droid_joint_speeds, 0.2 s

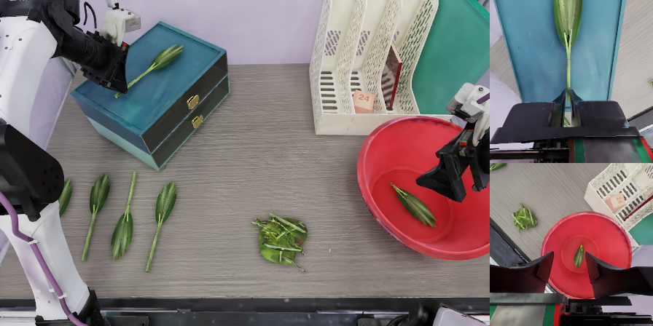R joints -25 73 71 -68 -46 -66, 268 -321 226, 52 55 -66, 75 -66 3, 71. L joints 3 126 131 -69 20 34, 496 296 195, 43 -32 -84, -58 -81 1, 6. Camera -7 4 707, 50 2 -86, 1 -100 -2

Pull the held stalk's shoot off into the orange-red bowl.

[0.27, -0.11, -0.03, 0.06, -0.05, 0.00, 0.17, -0.02, 0.00, 0.52, -0.55, 0.13, 0.38, 0.97]
